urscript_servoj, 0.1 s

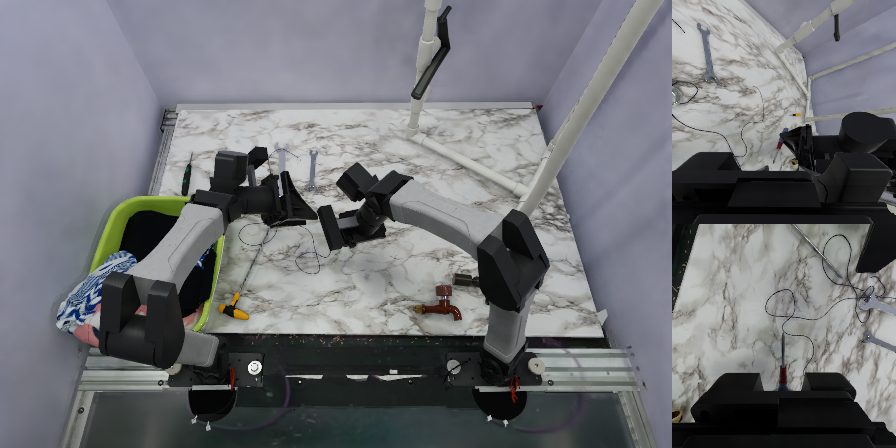R joints 45 109 86 -53 -9 -63, 291 -34 75, 6 29 -96, 94 30 16, 13. L joints -12 81 56 -21 47 -31, 283 103 170, 31 -81 -49, -19 -56 81, 47. Camera -161 44 948, 49 0 -87, 0 -100 0
servoj([0.7770, 1.8940, 1.4983, -0.9164, -0.1610, -1.1061]) # right
rq_move(210) # right
servoj([-0.2071, 1.4109, 0.9783, -0.3713, 0.8183, -0.5346]) # left
rq_move(94) # left

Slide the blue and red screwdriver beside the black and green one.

servoj([0.6837, 1.8427, 1.5120, -0.7255, -0.3826, -0.5950]) # right
rq_move(255) # right
rq_move(92) # left
